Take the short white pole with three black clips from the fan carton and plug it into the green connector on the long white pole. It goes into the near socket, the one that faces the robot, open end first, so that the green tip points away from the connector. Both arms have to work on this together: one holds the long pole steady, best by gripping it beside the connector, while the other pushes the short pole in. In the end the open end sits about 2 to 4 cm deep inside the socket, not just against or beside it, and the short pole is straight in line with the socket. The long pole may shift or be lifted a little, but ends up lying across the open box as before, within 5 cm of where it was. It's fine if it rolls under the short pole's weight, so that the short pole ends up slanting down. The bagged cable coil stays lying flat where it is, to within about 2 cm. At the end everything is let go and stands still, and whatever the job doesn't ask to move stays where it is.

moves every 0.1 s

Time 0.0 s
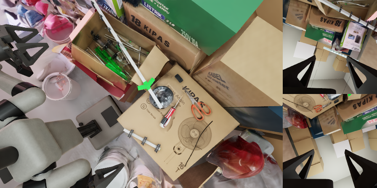C584 R496604205578535552457470585089e447653127 L424606311576537553436532570089e332653293

R503506502498498500500 L504503500497499501500
R506511503496497500500 L507508499495498502500
R511522507492494501500 L514515497490497503500
R514530510489491501500 L520521497486497505500
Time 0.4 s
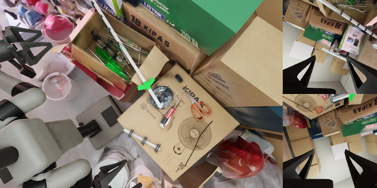C584 R499610207575539554451477584089e448653127 L427609311574543552433539563089e332651294

R511525507491493501500 L516518497490498505500
R509523507491493500492 L516517497490498504494
R512528509489491500492 L519520497486496504494
R511525509490493501500 L517519497488497505500
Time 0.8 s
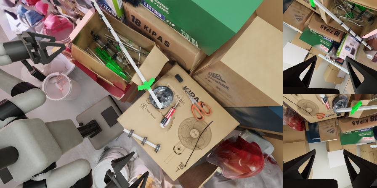C584 R504621209569547555443488581081e450652128 L434615311570554547429546553083e333647298

R510524508490493501500 L518519495489498505500
R512529509488491501500 L521521496485496505500
R510522507491493501500 L516519496489497505500
R509519507490492501492 L517519495489498505494
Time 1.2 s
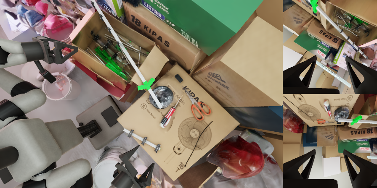C584 R509631212562557554435499576079e453650128 L441621310565564540424551541081e336641301

R511526508487490502492 L521523496484496506494
R509519505491494502500 L516518496489498505500
R509515505492494501500 L516516495489498504500
R512523506488492503500 L521520496484495504500
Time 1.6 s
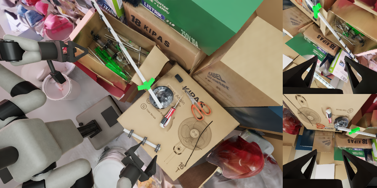C584 R512642215554567551426509567073e458645129 L448628309559575530419553526077e340636305

R514530506484491504493e516472505 L527526495482496506494
R513527506483491504494e517468507 L526525494482496505494
R512533505482491506493 L526524494482495505494
R510536504481492506500 L526525494482496505500
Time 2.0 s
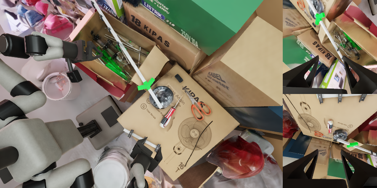C584 R518654217544581539418518554064e465634133 L459638307552584513415552506069e347627310

R511530502482493505494 L527524494482496505495
R511530502482493505500 L526524495481495505500
R511532500484492504493 L526524494482495505495
R510534499485490504495 L525525494482495506500
